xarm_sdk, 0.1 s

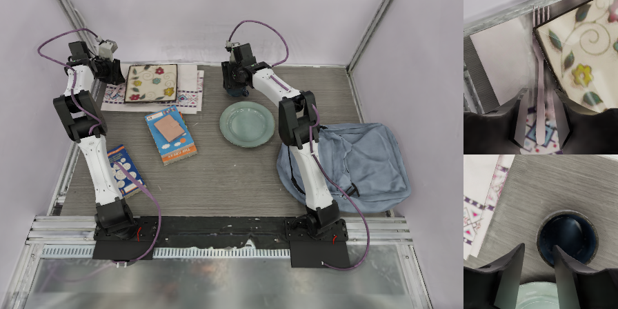R 573 -23 69, 64 37 -67, 37 -92 -15, 41. L 627 449 41, 72 -30 -63, -37 -93 2, 32. Camera -184 -14 863, 47 -2 -88, 0 -100 2
right.set_servo_cartesian([572.9, -23.3, 69.0, -167.3, -46.5, 12.9])
right.set_gripper_position(394)
left.set_servo_cartesian([626.8, 449.1, 41.2, 177.8, -51.0, -19.9])
left.set_gripper_position(312)

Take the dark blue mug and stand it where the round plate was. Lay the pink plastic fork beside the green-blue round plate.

right.set_servo_cartesian([580.1, -16.3, 58.7, -166.5, -49.6, 12.4])
right.set_gripper_position(405)
left.set_servo_cartesian([624.8, 448.9, 20.9, 179.3, -50.7, -21.4])
left.set_gripper_position(307)
